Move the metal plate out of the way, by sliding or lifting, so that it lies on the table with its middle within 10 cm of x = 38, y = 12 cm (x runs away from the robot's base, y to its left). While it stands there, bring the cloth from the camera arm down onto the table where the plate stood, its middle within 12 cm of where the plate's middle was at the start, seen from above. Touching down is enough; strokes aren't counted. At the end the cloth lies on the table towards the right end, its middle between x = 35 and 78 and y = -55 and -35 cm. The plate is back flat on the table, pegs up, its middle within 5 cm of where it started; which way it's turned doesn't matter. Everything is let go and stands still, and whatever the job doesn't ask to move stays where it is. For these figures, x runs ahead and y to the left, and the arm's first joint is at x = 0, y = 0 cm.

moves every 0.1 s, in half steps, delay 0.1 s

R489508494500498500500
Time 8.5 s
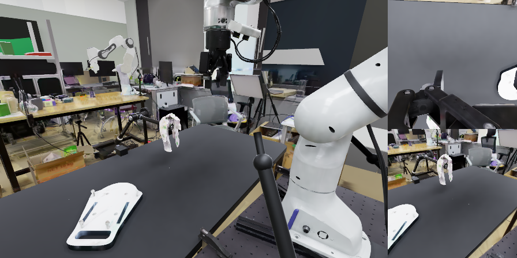C520 R516521400501600501436502423083e607457322

R478518486500496500500
R452540472502490502495
R437554463502488502495
R421568453501486504493
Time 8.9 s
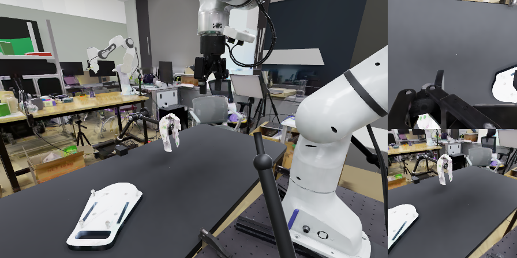C520 R510526396500600502441502420080e606456324

R415572450501484504500
R411574449501482504492
R411572447502484502500
R409570449501484504493
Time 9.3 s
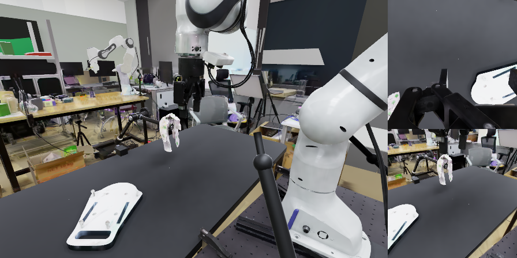C520 R492541386498600503451502413071e600452331

R409572449501484504500
R411572447501484504492
R411572447501484504500
R409570449501484504492
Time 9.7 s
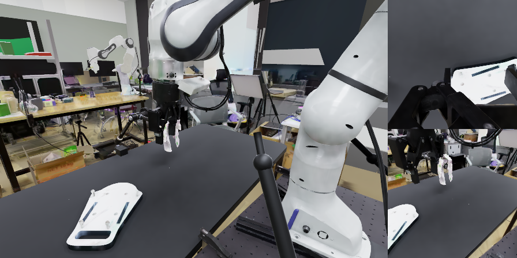C520 R474556374495600504463501407063e584447340

R411572451501482504495
R411572451499482504492
R411572451501484504500
R411570451502484502493
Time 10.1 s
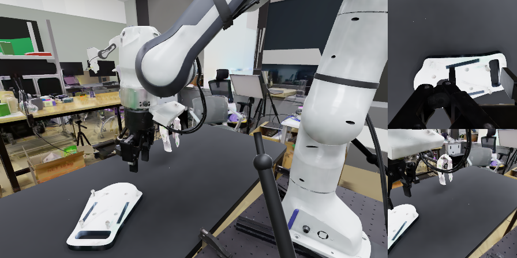C520 R456571363491600503476500403054e564447350

R409570449502484502500
R409572451501484504493
R409572451501484504500
R418566454501484504494
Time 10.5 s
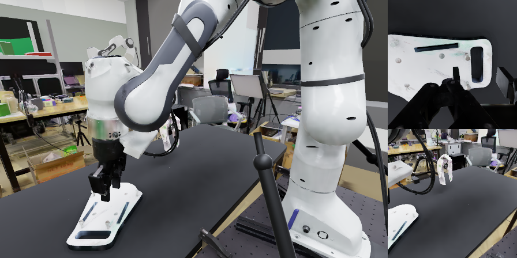C520 R438586352489599502489500401045e542454361

R423556461502486502500
R447538475502492502500
R464526484500494502500
R485508495
